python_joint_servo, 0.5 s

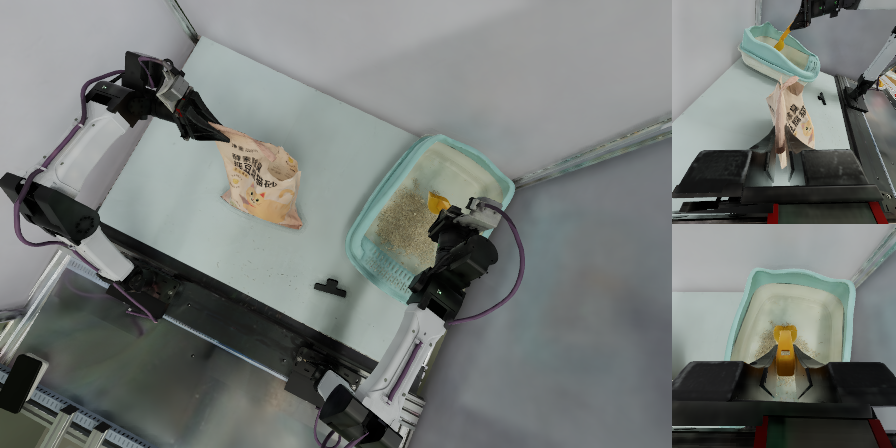R joints -12 104 88 -13 -14 -5, 524 -377 234, 88 6 -47, 5 -100 -4, 21. L joints 6 121 107 -46 81 45, 462 193 241, 18 -97 -13, -94 -21 25, 11. Camera 313 -176 907, 11 4 -99, 44 -90 1
right.servo_j([-0.213, 1.819, 1.537, -0.227, -0.249, -0.091])
right.gripper.move(0.021)
left.servo_j([0.100, 2.109, 1.867, -0.803, 1.415, 0.779])
left.gripper.move(0.011)

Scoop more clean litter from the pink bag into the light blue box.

right.servo_j([-0.187, 2.210, 2.268, -0.852, -0.182, -0.135])
right.gripper.move(0.000)
left.servo_j([0.141, 2.498, 2.340, -1.116, 1.429, 0.643])
left.gripper.move(0.000)
